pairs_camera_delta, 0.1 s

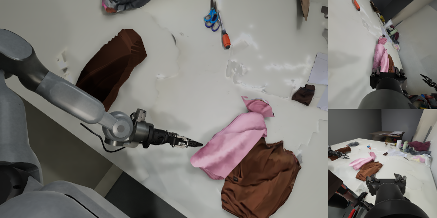R 513 430 600, 7 -51 86, 100 8 -4, 89. L 113 120 864, 91 20 37, 36 7 -93, 59. Camera 985, 0 -38 -92

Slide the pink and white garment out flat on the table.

L: position x=-5 y=+1 z=+1 rotation rx=-1.1 ry=-0.3 rz=-0.4 grip=+1
